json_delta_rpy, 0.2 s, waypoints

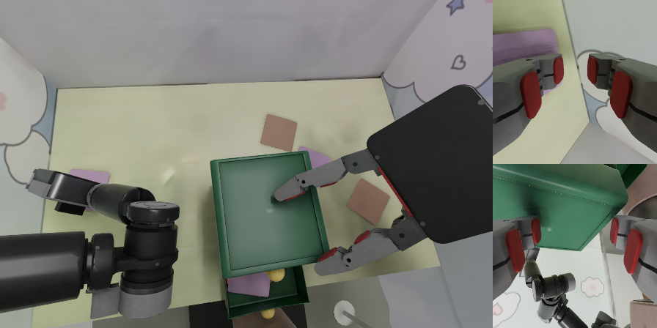R 274 -36 246, -26 61 -75, -94 -33 6, 106. L 432 464 46, 28 69 -67, 24 63 74, 41. Camera 285 102 629, 26 -14 -95, -11 -99 12

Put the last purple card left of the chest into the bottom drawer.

{"right": {"position": {"x": -0.2, "y": 0.0, "z": 0.0}, "rotation": {"roll": 0.0, "pitch": -0.1, "yaw": 0.1}}, "left": {"position": {"x": -1.8, "y": -1.0, "z": -5.2}, "rotation": {"roll": -0.2, "pitch": 0.3, "yaw": 0.0}, "grip": 0.36}}
